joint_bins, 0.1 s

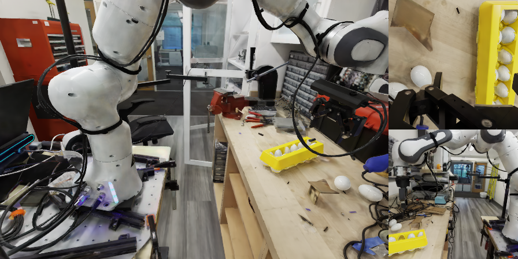R joints -12 31 18 -89 0 115 -20, 671 60 187, -9 14 -99, -39 91 17, 88. Camera 220 -484 467, 3 90 -44, 100 -3 2

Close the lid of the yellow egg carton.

128 128 127 128 129 128 127 255
